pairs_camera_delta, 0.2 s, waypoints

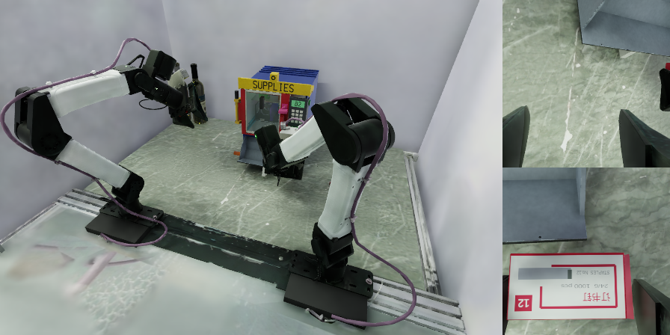R 127 12 930, 38 -4 92, 91 16 -37, 73. L -178 -159 902, 53 18 83, 83 -31 -46, 56. Camera 627, 0 -82 -58

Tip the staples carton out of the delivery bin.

R: position x=+33 y=+23 z=-7 rotation rx=-5.9 ry=+2.9 rz=+0.3 grip=-15 | L: position x=+0 y=+0 z=+0 grip=+1
